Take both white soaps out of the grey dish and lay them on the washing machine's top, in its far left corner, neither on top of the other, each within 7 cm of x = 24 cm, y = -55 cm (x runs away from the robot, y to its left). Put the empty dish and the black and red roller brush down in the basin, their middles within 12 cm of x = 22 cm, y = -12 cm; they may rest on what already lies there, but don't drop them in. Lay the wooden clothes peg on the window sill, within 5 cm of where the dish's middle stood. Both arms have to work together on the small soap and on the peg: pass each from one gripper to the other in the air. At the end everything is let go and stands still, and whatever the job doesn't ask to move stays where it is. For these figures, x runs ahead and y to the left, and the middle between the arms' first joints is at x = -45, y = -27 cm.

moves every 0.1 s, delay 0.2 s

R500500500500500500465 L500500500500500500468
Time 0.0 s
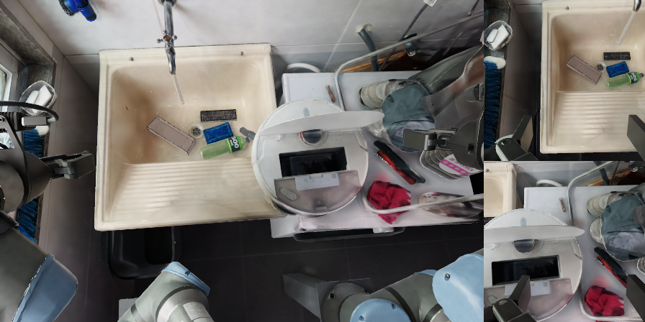C574 R596642306498588547600500505087 L427641291496587549600501507087

R500499500500500500465 L500499500500500500468
R500499500500500500465 L500499500500500500469
R500499500500500500481 L500499500500500500483
hold
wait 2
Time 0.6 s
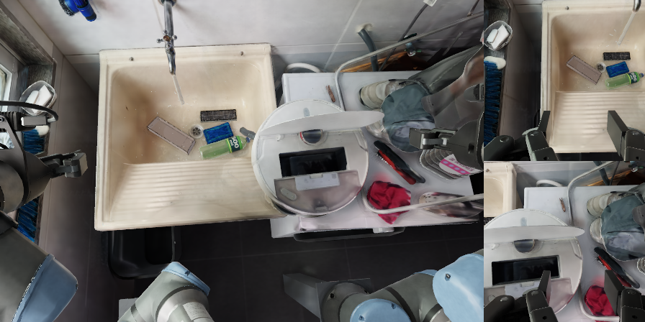C574 R596642306498588547600500505052 L427641291496587549600501507056

R501503501500499499500
R504510505499498497500
R509522510497495494500
R515533514495493491500
R520544516494490489500
R526552516493489487500
R531560514491487486500
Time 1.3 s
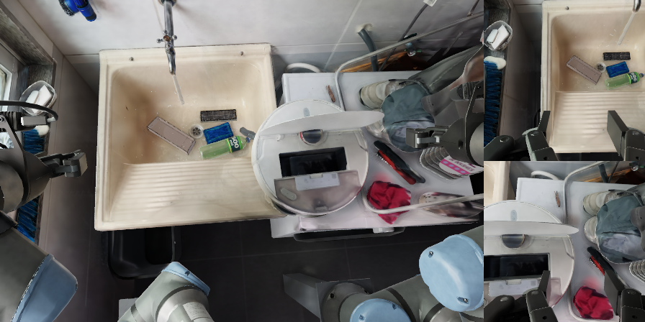C574 R600650310502590544599492512052 L427641291496587549600501507056

R535565510489485486500
R538569505488484486500
R541571499487483487500
R542570493486483488500
R541568488486484490500
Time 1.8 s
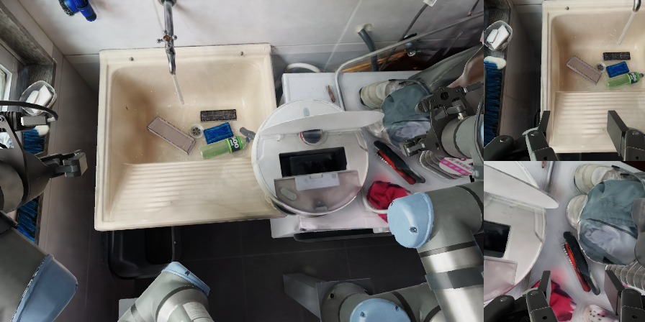C574 R615679315513594531590475536052 L427641291496587549600501507056

R538563483486485492500
R535557480487486493500
R530549479488487495500
R525541480490489496500
R518530483493492498500
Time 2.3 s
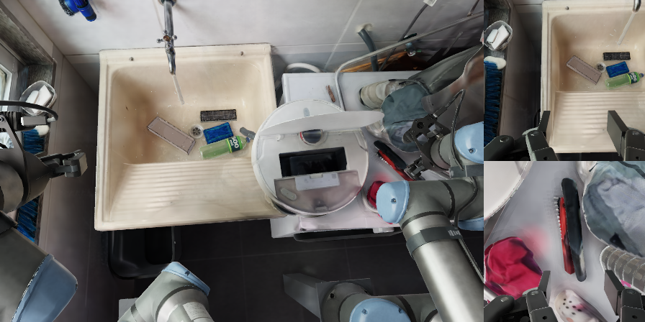C574 R632708309521597515574474563052 L427641291496587549600501507056

R511518489496495499500
R505508495
R501503498
hold
hold
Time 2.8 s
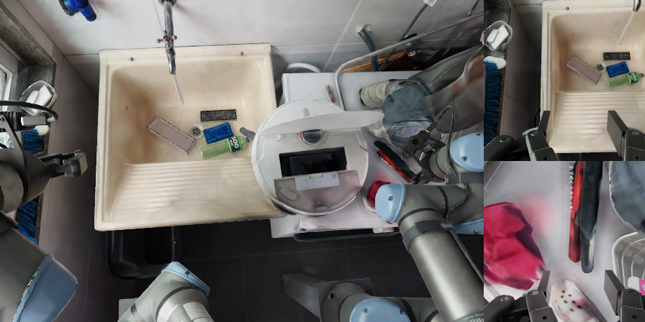C574 R638718303523597509566478572052 L427641291496587549600501507056

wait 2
R501506504
R504523513
R508545521500501500500
R511559522
R511559517500502500500
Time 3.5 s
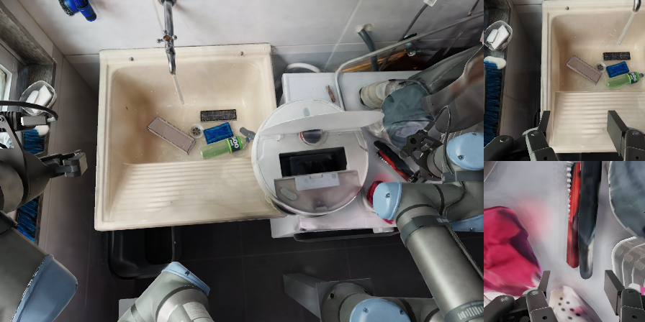C574 R639723306523597509566478571052 L427641291496587549600501507056

R508543510
R504521503
R501505500
hold
hold
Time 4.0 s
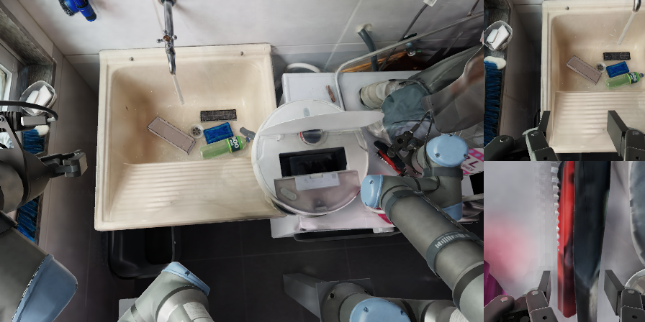C574 R642742312523597509568478570052 L427641291496587549600501507056

hold
R501500500500500500460
R501499500500500500460
R500499500500500500460
R500499500500500500461
R500499500500500500461
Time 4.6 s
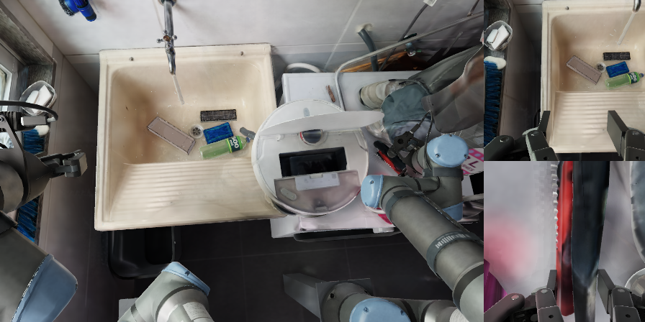C574 R643742312523597509568478570040 L427641291496587549600501507056

R500500500500500500461
hold
hold
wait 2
R498494499
R492479497501501500490
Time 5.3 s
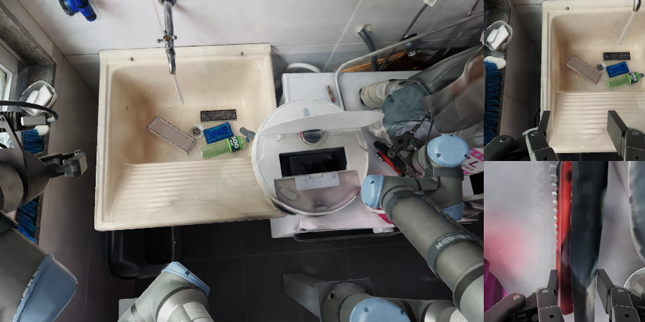C574 R643742312523597509568478570039 L427641291496587549600501507056

R484459493503502500490
R478442487505503500464
R475436478505503500464
R476437471505503501464
R479446468505502501490
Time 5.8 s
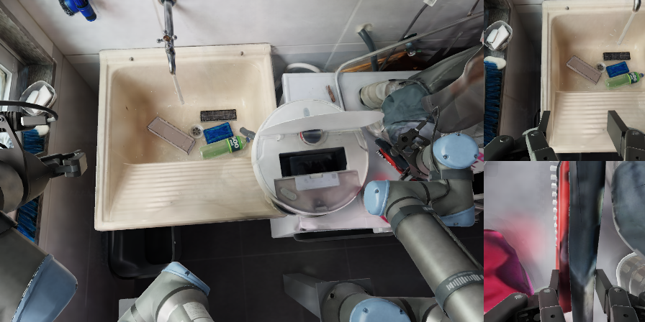C574 R637726308523597511570475567036 L427641291496587549600501507056

R485458471504502501490
R490474480503501500490
R496489491
R499497498
hold
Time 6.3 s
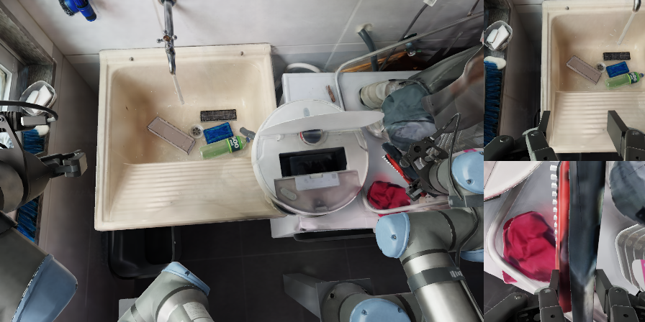C574 R629706297523596517572472564036 L427641291496587549600501507056

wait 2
R493499503499497501490
R473497512498488502490
R443494522497475504490
R413490527495461505490
R389486523494451506490
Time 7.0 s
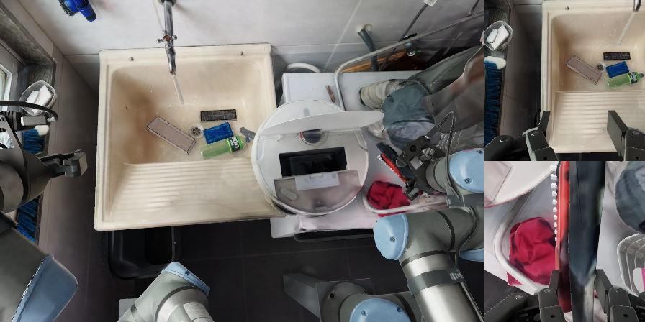C574 R623705299520597517566474570036 L427641291496587549600501507056

R371483513494444506490
R361481496494441507490
R360479478494439507490
R368479462494441507490
R384479452494446506490
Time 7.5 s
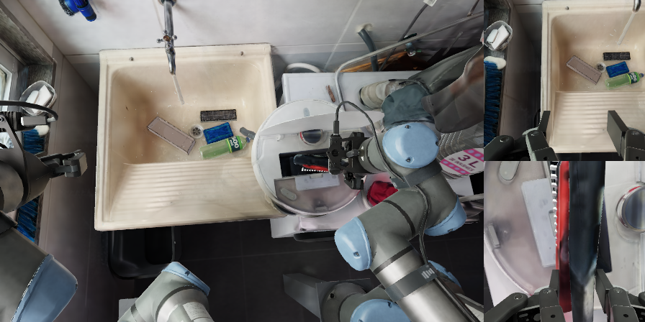C574 R569698304496599514494485599036 L427641291496587549600501507056

R405481448495454505490
R430485454496464504490
R458491468498477503490
R482496486499490502490
R495498496
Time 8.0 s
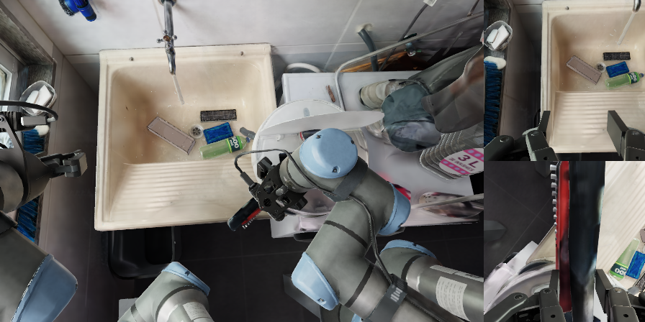C574 R524690283482598497429489570036 L427641291496587549600501507056

hold
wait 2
R498500502
R493501509500502499490
R486504520500503498490
R479508532500506497490
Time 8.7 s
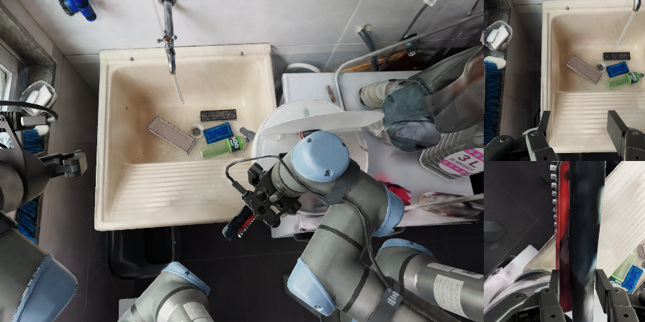C574 R521690282481598496426489566036 L427641291496587549600501507056

R473513541500507496490
R468519550500509495490
R465528559500510494490
R464538566501511494490
R464549571501512494490
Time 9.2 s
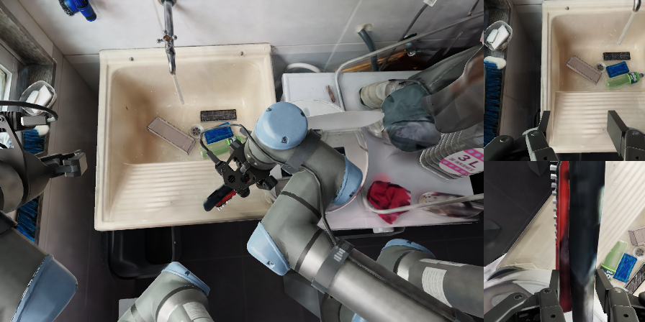C574 R509695298487599498432493573036 L427641291496587549600501507056

R466560574501512493490
R470571576500513493490
R476582576500513493490
R483591573500513493490
R491598568500512493490
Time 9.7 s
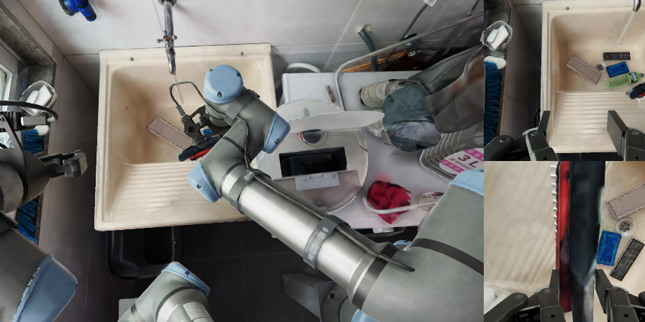C574 R494720331497600500447498585036 L427641291496587549600501507056

R498601561500512493490
R505601554501511493490
R510598545501510494490
R514592536501509494490
R516582528500508495490
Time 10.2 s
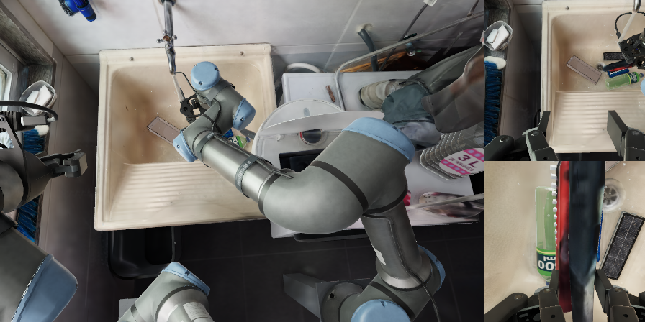C574 R491765360508600501464502593036 L427641291496587549600501507056

R515569521500506496490
R513552514500505498490
R509532508500503498490
R505514503
R502505501
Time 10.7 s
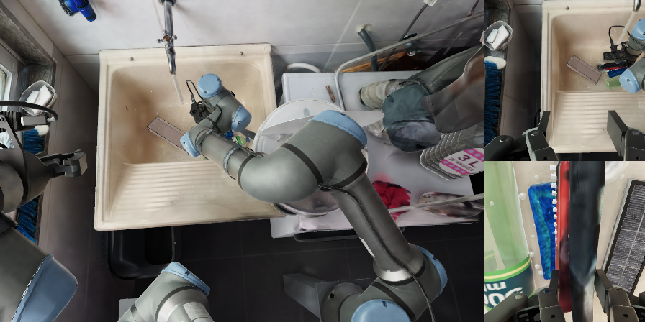C574 R496796371514599500474503596036 L427641291496587549600501507056

R502502500
R502502500
R502502500
R502502500
R501501499
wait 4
R500500500500500500522
R500499500500500500522
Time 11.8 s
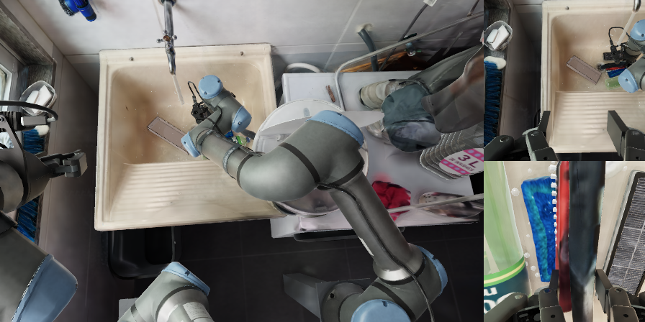C574 R497799372515599500475504597036 L427641291496587549600501507056

R500499500500500500522
R500499500500500500517
hold
hold
hold
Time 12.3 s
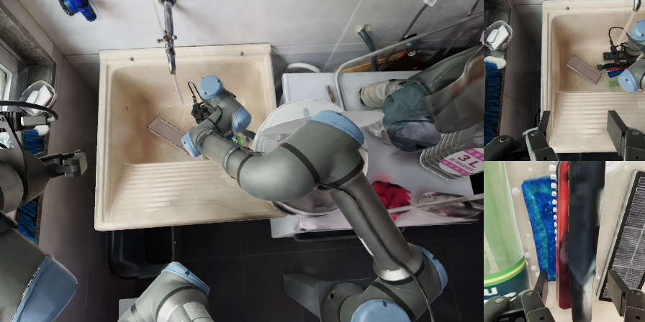C574 R497799372515599500475504597058 L427641291496587549600501507056

R498486502500500502500
R496452505500500506500
R495411506500499511500
R498385504501499513500
R501389499501499512500
R503421497501499509500
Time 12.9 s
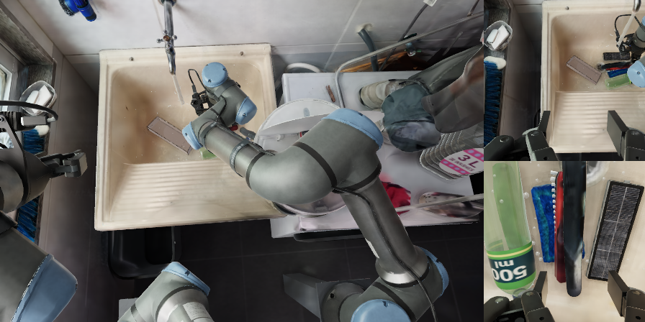C574 R496778373506600500474502597058 L427641291496587549600501507056

R502463498500499504500
R501492499
hold
hold
hold
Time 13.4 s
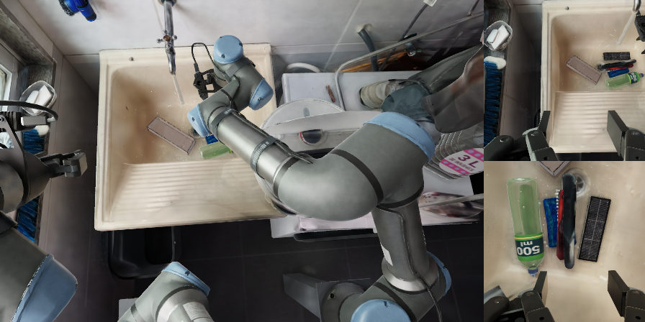C574 R497752372497600501473498596058 L427641291496587549600501507056

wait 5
R498494499501500502500
R494477498503499506500
R487450494506497511500
R481422490509495516500
R479401482511493520500
R480384474513490524500
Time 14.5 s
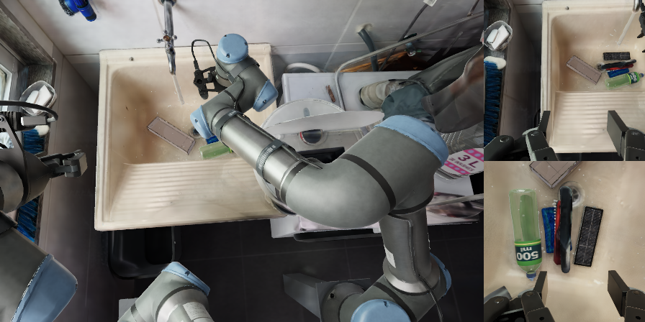C574 R494742371488599505471492595058 L427641291496587549600501507056

R484372463515488526500
R490366453517487528500
R498366442519487528500
R507372434520486527500
R514382428520486524500
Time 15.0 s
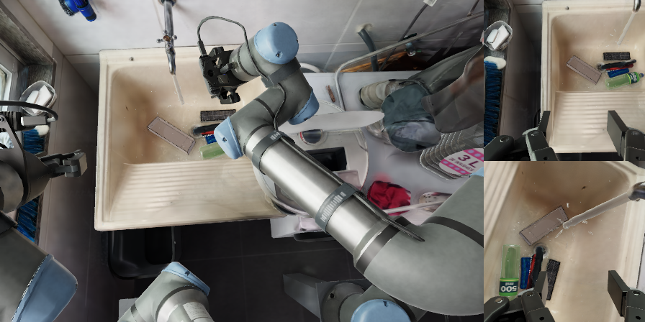C574 R487688355449584520466459584058 L427641291496587549600501507056

R519396427519486522500
R521412429518487519500
R522431437516489516500
R519450450512492512500
R513470469507495508500
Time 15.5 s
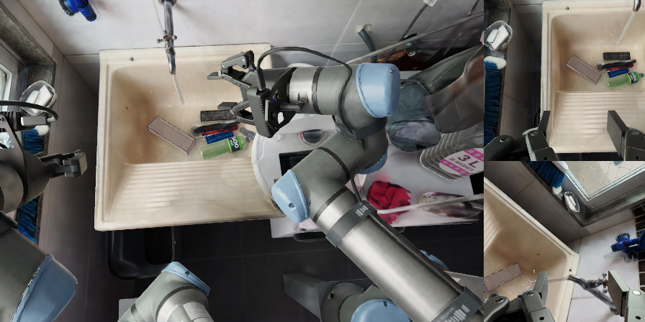C574 R494640323419552526471425560058 L427641291496587549600501507056

R505487486503497503500
R502496497
hold
R501498500
R501498500
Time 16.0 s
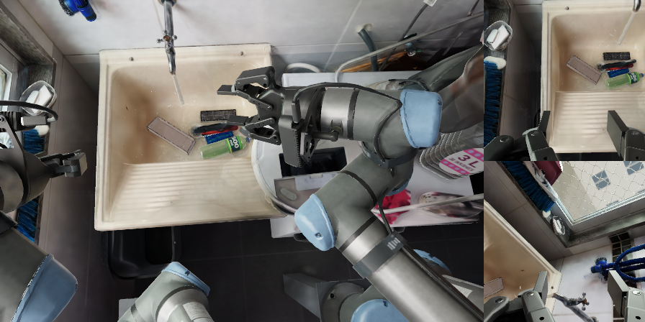C574 R498630313413543524474418551058 L427641291496587549600501507056

R501498500
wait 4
L499501501
L495502503499503502500
L488503507498506505500
L481504511496510507500
L476505515495512509500
L471507518494515511500
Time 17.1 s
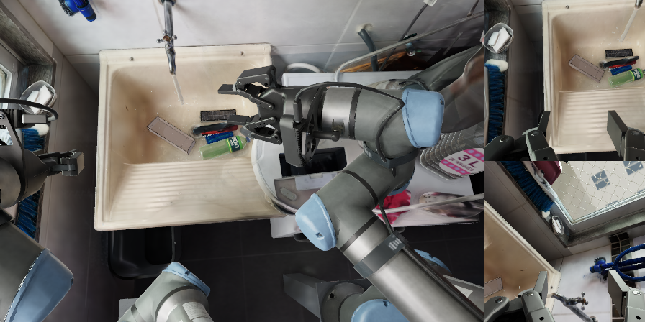C574 R498630313413542525474418551058 L425642292495588547600505502055

L467510522494518513500
L462513525493521514500
L460516529491523515500
L458519532490524516500
L457523535489525516500
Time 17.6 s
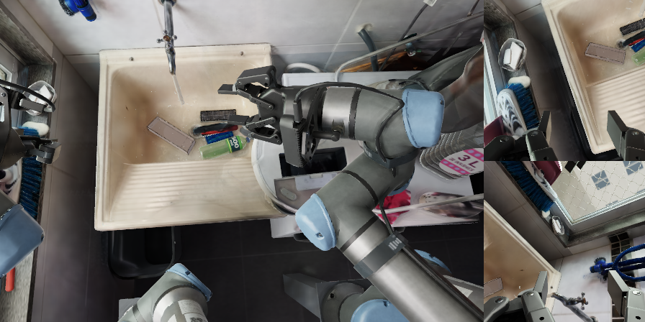C574 R498630313413542525474418551058 L410646302490591540594522474055

L456527537489527516500
L457530539488528516500
L459533541487528516500
L461536541486528515500
L463539541486529515500
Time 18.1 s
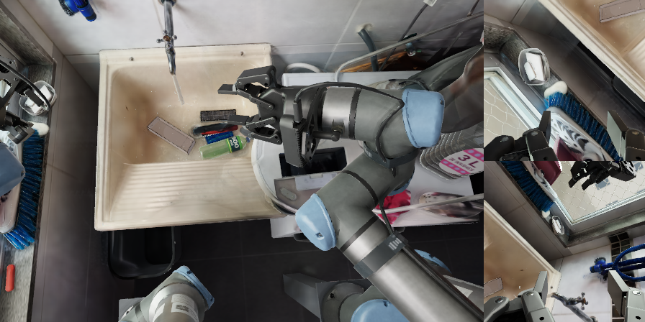C574 R498630313413542525474418551058 L390658318481594529567534434055

L465541540486528514500
L469543540486527513500
L472543538486526512500
L476543535486525511500
L479542531487523510500
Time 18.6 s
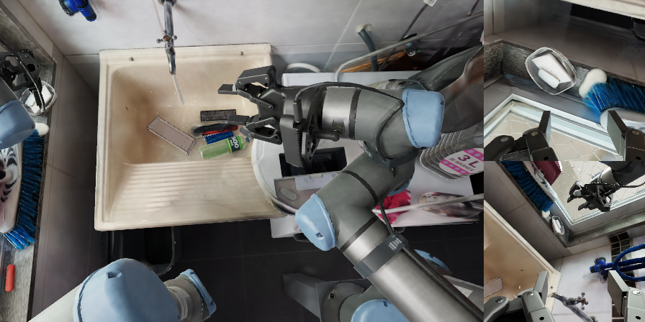C574 R498630313413542525474418551058 L374677337470594519523526406055

L483539528488520509500
L486536525489518508500
L489531521490515507500
L492526517492513505500
L495518512494509504500
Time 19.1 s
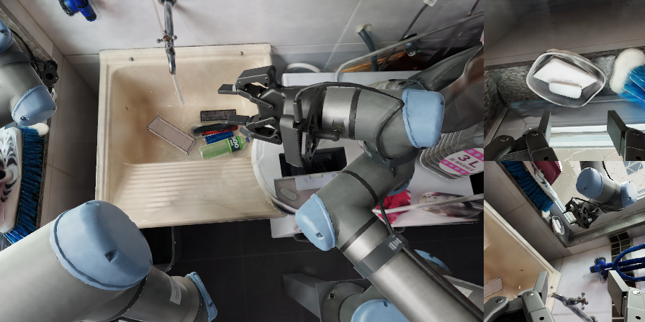C574 R498630313413542525474418551058 L366695350462592512487507401055

L497511507497506502500
L498505503
hold
hold
hold
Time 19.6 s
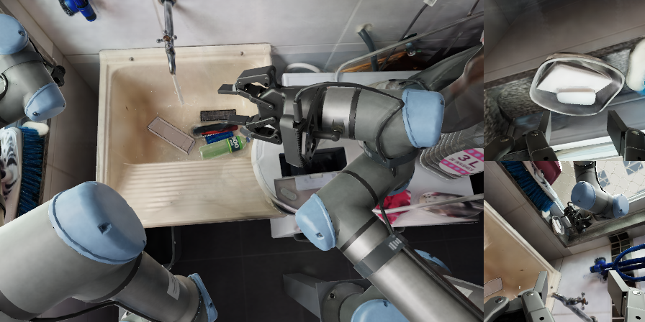C574 R498630313413542525474418551058 L364701354459591510476500403055

hold
L496512502
L488534504
L486543504
L491529502
L498509501
hold
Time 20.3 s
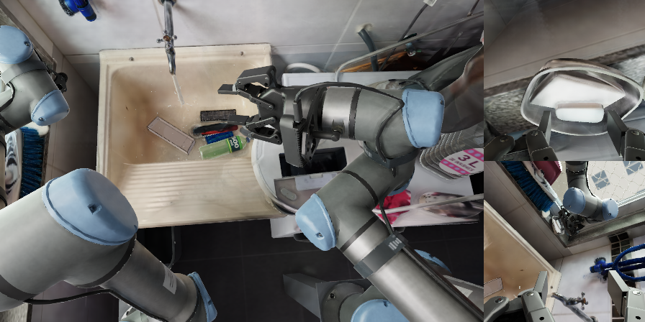C574 R498630313413542525474418551058 L360712355459591510476500403055

hold
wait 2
L500499500500500500460
L500499500500500500460
L500499500500500500460
L500499500500500500460
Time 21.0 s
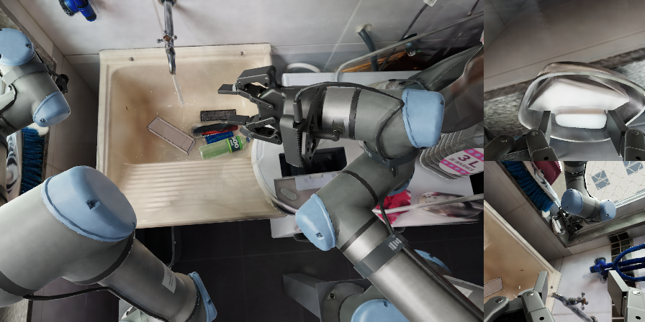C574 R498630313413542525474418551058 L360713355459591510476500403051

L500499500500500500460
L500499500500500500460
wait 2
L499484501500501498490
L499455502501502494490
L499443502501502492490
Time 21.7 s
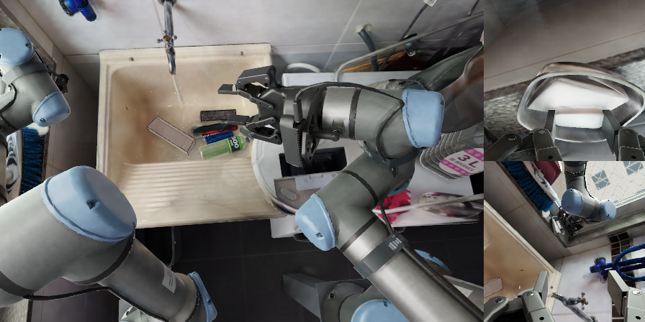C574 R498630313413542525474418551058 L360712355459591510476500403047

L500462501501501495490
L500489500
hold
hold
hold
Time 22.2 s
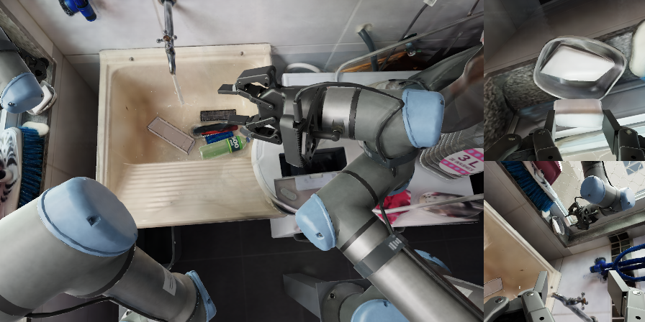C574 R498630313413542525474418551058 L360698356466593512474503403047

L502500499500500499490
L507502498499500497490
L516506496497501494490
L525508495496502491490
L534508493496503488490
L542508490495502485490
L549508487493502482490
L557507484492502480490
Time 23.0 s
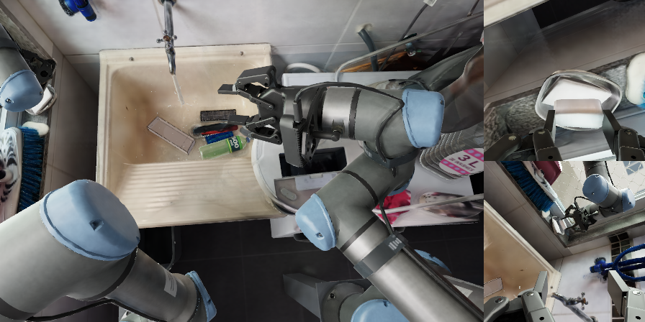C574 R498630313413542525474418551058 L369701353479597507472501404047

L563503480492502478490
L569498476491501477490
L573493473489499475490
L576486471489498474490
L578480469488497473490
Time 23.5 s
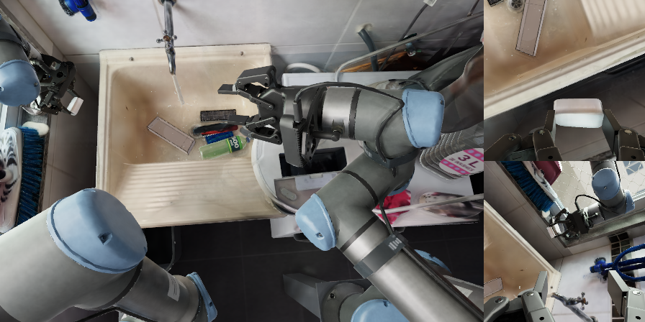C574 R498630313413542525474418551058 L397702344513599494470498405047

L579472468488496473490
L579465468487494474490
L576458469486493474490
L573453471485492475490
L569449474485491475490
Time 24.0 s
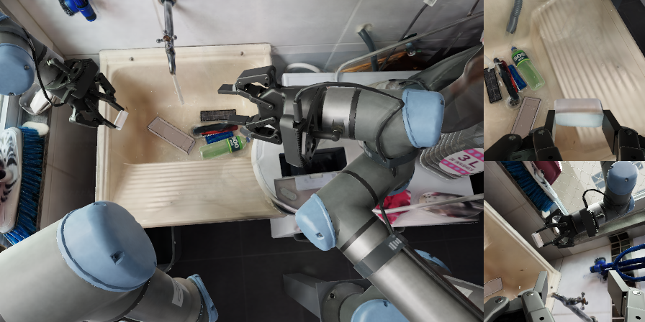C574 R498630313413542525474418551058 L433691330553582478474492404047

L564446477485490477490
L558445481484489478490
L552445485484489480490
L547446488484489482490
L541448492485489485490
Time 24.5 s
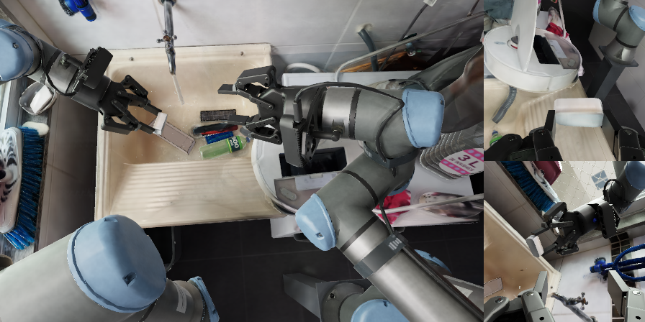C574 R498630313413542525474418551058 L463667319583549473483476404047

L535452495486489486490
L530458497487490488490
L525463498488491490490
L520469500490493492490
L515475501492494494490
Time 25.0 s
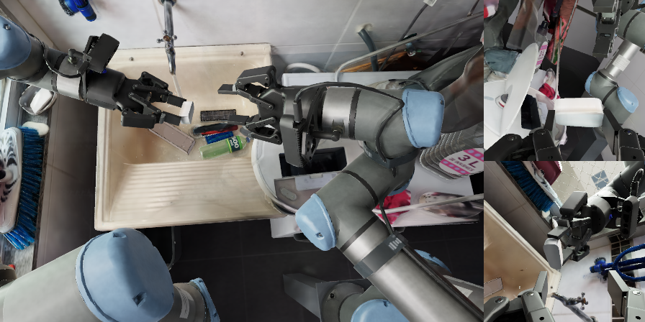C574 R498630313413542525474418551058 L481645316595522480491458410047

L510483501494496495490
L506489500496497497490
L503495500
hold
hold
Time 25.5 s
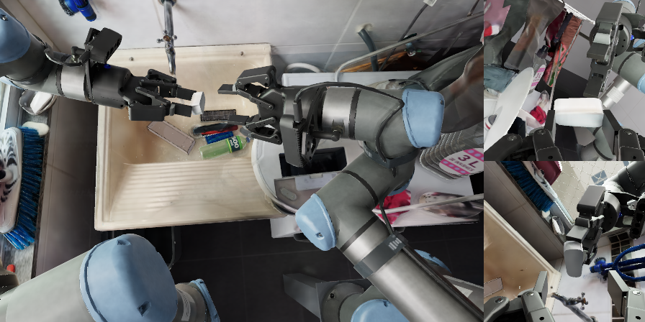C574 R498630313413542525474418551058 L486636316598512485493449414047

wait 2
R488505503
R466515508
R456520508
R471513505
R491504501
